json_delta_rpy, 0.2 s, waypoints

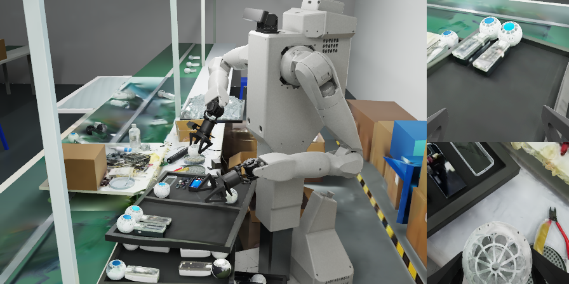R 340 -198 168, 54 17 -82, 33 -94 2, 62. L 455 241 163, 93 -2 -36, -3 -100 -1, 89. Camera 936 1632 907, -33 -88 -34, -94 35 0

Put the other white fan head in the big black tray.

{"right": {"position": {"x": 29.4, "y": 62.0, "z": 13.0}, "rotation": {"roll": 1.0, "pitch": 0.5, "yaw": 8.5}, "grip": 0.54}}
